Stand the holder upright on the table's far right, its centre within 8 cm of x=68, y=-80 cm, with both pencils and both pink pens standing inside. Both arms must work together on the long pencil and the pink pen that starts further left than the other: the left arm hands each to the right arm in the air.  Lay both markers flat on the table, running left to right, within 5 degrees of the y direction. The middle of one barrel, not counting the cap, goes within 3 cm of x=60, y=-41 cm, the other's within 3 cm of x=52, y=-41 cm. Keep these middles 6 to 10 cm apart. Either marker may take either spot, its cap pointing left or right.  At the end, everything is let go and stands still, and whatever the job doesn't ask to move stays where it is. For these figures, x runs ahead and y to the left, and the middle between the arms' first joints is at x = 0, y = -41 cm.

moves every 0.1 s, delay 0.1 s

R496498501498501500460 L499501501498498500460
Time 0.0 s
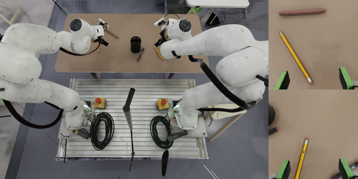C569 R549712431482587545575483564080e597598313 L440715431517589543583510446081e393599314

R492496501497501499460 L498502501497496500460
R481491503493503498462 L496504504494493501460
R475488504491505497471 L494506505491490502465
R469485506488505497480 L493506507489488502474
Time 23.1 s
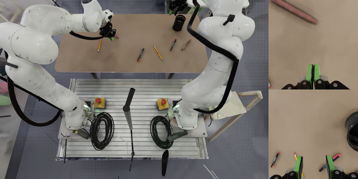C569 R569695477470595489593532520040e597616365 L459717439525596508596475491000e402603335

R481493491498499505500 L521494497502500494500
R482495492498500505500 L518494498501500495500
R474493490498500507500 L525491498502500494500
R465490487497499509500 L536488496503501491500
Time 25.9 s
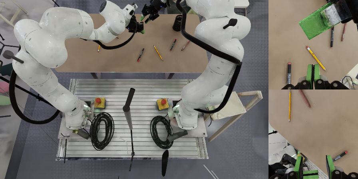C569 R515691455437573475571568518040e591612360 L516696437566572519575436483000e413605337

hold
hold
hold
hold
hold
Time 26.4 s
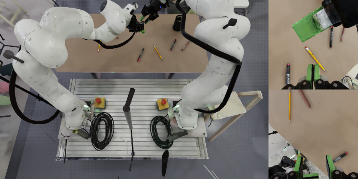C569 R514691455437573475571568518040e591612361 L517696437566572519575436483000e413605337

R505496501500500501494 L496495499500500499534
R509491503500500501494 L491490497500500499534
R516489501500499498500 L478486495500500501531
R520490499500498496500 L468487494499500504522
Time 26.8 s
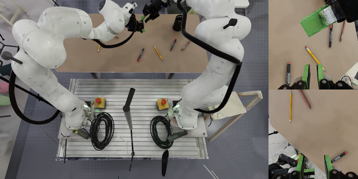C569 R517689456436573475571568518034e591612360 L515693437567572519575436483016e411605336

R513495498500499496500 L476493496499500503513
R510504495500499495500 L478502498499500504500
R510512491501497492500 L474510499498500507500
R512514489501497491500 L465510500498499508500
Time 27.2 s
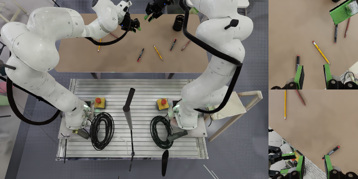C569 R522689455442577474575563520034e592611359 L504692436562576518578440484034e406602331

R511513490501498492500 L465507499497499508500
R511516489501498492500 L468513498498499508500
R510519489501498491500 L467517500497500509500
R507513492501498493500 L477509501498500506500
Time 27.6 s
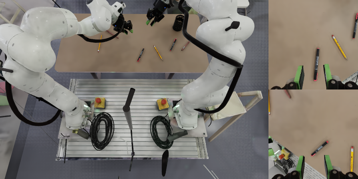C569 R527695451453584473581554524034e591610357 L490697436552584516585449487034e403601329

R507511492500498493500 L477508500498500506500
R510514491500498492500 L474511499499499507500
R511518488501497491500 L464516500498499509500
R507512492501498494500 L476509500498499506500
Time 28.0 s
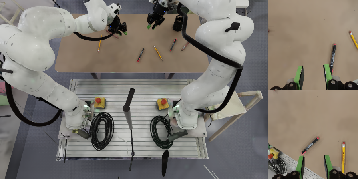C569 R530702447464589472586543529034e590609355 L477703436542590513591459489034e402601329

R507511492501499493500 L479508499498500505500
R510514491501498492500 L474512500498500507500
R510519487501497491500 L464516501497499509500
R507513492501499494500 L477509501498499506500
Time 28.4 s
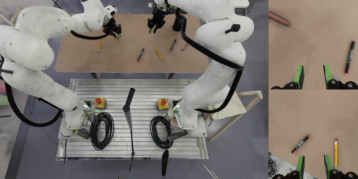C569 R533707443473592473588535531034e589608354 L467707436534593510594467491034e401601329

R508511493501499493500 L480509500499500505500
R510513491501498492500 L474513501498500507500
R510518487501497490500 L464517502497499509500
R507513492501498494500 L477509502498500506500
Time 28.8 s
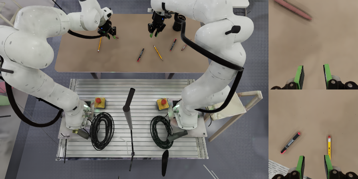C569 R536712440484595473590525534034e588608352 L456712436525597507597476493034e400601330

R508511493501498494500 L480509501499500506500
R510513492501498492500 L474512501498499507500
R510518488501498490500 L466516502498499509500
R506513492501498494500 L478510501498500506500
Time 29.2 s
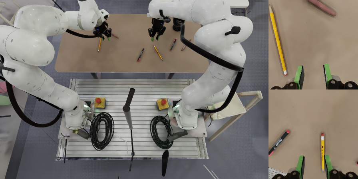C569 R539718436494596474591516538034e587607351 L445717437515599504599486494034e399602332

R507509495501499495500 L484508500499500505500
R508508495501499495500 L483507500499500504500
R506509493501498494500 L481509502499499504500
R504508495501499496500 L486507501499500503500
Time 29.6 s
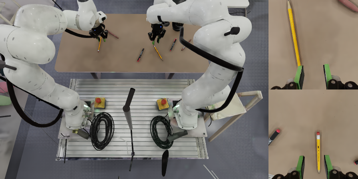C569 R542723433502597475591508540034e586607351 L436721437507600502600493495034e399602333

R505505497501499497500 L490505500499500503500
R505504497500499497500 L492503500499500503500
R503503497 L493503501
R503503498500500498500 L495503501499500502500
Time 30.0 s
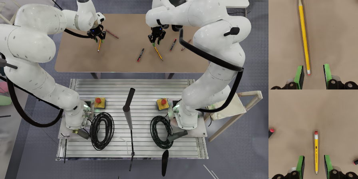C569 R543725432507597476591504542034e586607351 L432723437503600501600497495034e399602334

R504504498501500498500 L494504501
R503505498501500497500 L494503501500500502500
R502503498 L494502500
R502501499 L497501500
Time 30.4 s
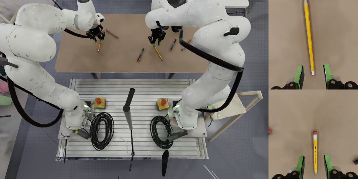C569 R544727431510597476591501542034e585607351 L429724437500600500600500495034e399603335

R502500500
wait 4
R501502499
R501504499
R501506499500500499500
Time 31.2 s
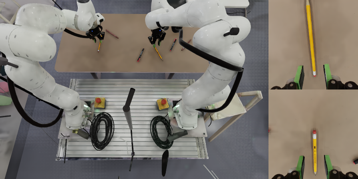C569 R544727430510597476591501542034e585607351 L429725437500600500600500495034e399603335

R501507500
R501507501
R500507501
R500507501
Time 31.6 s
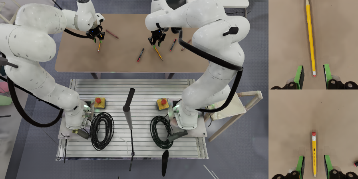C569 R545730430511597476591500542034e585608352 L429725437500600500600500495034e399603335

R500507500
R500507501
R500507501
R499506501
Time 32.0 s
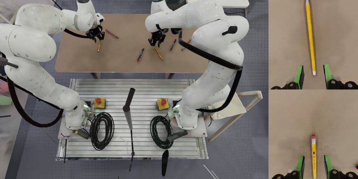C569 R545732430511597476591500542034e585608352 L429725437500600500600500495034e399603335

R500506501
R500505501
R500505501
R499505501
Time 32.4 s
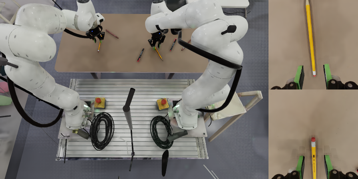C569 R545734430511597476591500542034e585609353 L429725437500600500600500495034e399603335

R499504501
R500504501
R500504501
R500505501
